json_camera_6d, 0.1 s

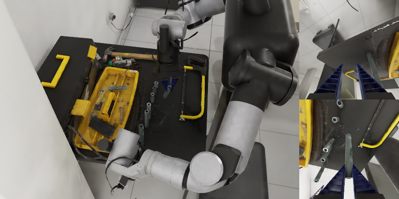R 84 -45 1174, 2 73 68, 98 -15 13, 19. L -11 234 1043, 22 33 92, -81 -47 36, 37. Camera 1080, 1 -63 -78
{"right": {"position": [0.084, -0.045, 1.174], "rotation": [-0.204, -0.664, 0.719, 0.979, -0.155, 0.135], "gripper": 0.019}, "left": {"position": [-0.011, 0.234, 1.043], "rotation": [-0.545, 0.823, -0.163, -0.809, -0.465, 0.358], "gripper": 0.037}}

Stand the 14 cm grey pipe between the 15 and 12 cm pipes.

{"right": {"position": [0.081, -0.021, 1.157], "rotation": [-0.060, -0.621, 0.782, 0.998, -0.044, 0.041], "gripper": 0.004}, "left": {"position": [-0.011, 0.234, 1.043], "rotation": [-0.546, 0.822, -0.162, -0.808, -0.467, 0.359], "gripper": 0.038}}
